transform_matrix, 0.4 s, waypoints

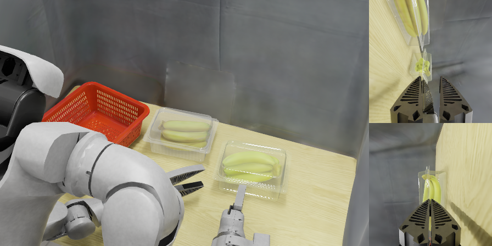R 439 -254 61, 98 18 -7, -7 -2 -100, 1. L 400 -138 98, 75 -66 -1, 0 -2 100, 59. Camera -352 -443 1062, 66 31 -68, 42 -91 0
right matrix: 0.183 -0.069 0.981 0.439 -0.983 -0.015 0.182 -0.254 0.003 -0.998 -0.070 0.061; gripper: 0.001
left matrix: 0.658 -0.001 0.753 0.400 0.752 -0.021 -0.658 -0.138 0.017 1.000 -0.013 0.098; gripper: 0.059

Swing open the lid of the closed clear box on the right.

right matrix: 0.183 -0.072 0.980 0.438 -0.983 -0.012 0.183 -0.254 -0.001 -0.997 -0.073 0.060; gripper: 0.000
left matrix: 0.658 -0.001 0.753 0.402 0.753 0.007 -0.658 -0.143 -0.004 1.000 0.006 0.098
